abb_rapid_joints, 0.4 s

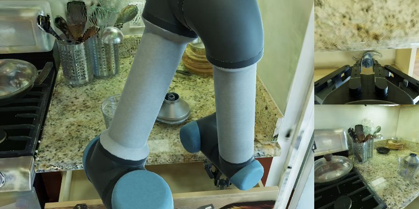R joints -242 -66 145 -169 -90 -62, 281 -247 -70, 0 0 -100, -1 -100 0, 25. Camera -421 -6 763, 80 -4 -60, -5 -100 0
MoveAbsJ [-242.4,-66.0,144.8,-168.9,-90.0,-62.0], vmax, fine, tool0;
g_MoveTo 25.4;

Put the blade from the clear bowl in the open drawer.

MoveAbsJ [-242.3,-65.6,144.8,-169.2,-90.0,-62.0], vmax, fine, tool0;
g_MoveTo 42.5;
